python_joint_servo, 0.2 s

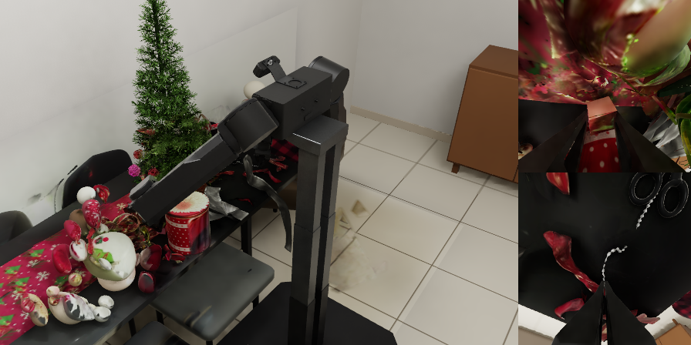R joints -11 27 10 -70 -21 35 70, 487 -321 788, 9 7 -99, 58 -81 -1, 1. L joints 39 -40 -76 76 111 38 -34, 514 241 796, 8 -27 -96, 37 -89 28, 38. Torso joints 0. Base. Camera -711 1196 2069, 51 -65 -56, -78 -62 0
right.servo_j([-0.185, 0.468, 0.171, -1.229, -0.365, 0.615, 1.216])
right.gripper.move(0.001)
left.servo_j([0.688, -0.701, -1.324, 1.324, 1.938, 0.671, -0.588])
left.gripper.move(0.038)
torso.move(0.000)
base.move(0.000, 0.000, 0.000)

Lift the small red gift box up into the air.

right.servo_j([-0.183, 0.467, 0.169, -1.233, -0.365, 0.615, 1.216])
right.gripper.move(0.015)
left.servo_j([0.697, -0.729, -1.324, 1.367, 1.945, 0.696, -0.602])
left.gripper.move(0.032)
